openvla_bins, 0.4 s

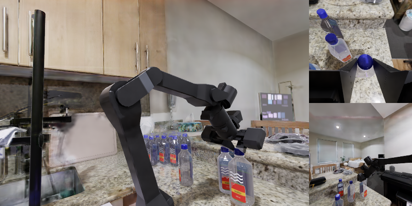R 283 157 507, 59 73 36, 58 -7 -81, 28. Camera 344, -4 -100 5

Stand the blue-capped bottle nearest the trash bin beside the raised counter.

195 126 158 128 128 129 49
